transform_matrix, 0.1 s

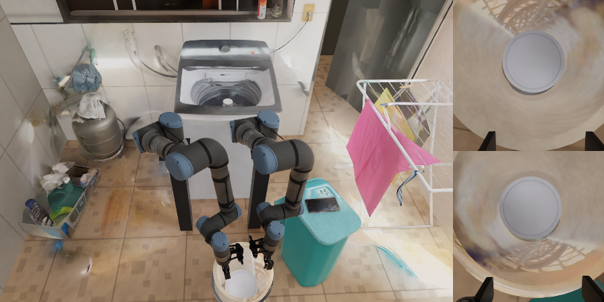R -520 -210 541, -1 10 -100, 98 18 0, 87. L -558 -16 541, 2 -9 -100, -98 -18 0, 87. Camera -1206 22 2107, 68 -3 -73, -3 -100 1
right matrix: -0.180 0.983 -0.015 -0.520 0.979 0.181 0.096 -0.210 0.097 0.003 -0.995 0.541; gripper: 0.087
left matrix: 0.180 -0.984 0.016 -0.558 -0.979 -0.181 -0.094 -0.016 0.095 0.001 -0.995 0.541; gripper: 0.087

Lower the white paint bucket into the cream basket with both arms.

done
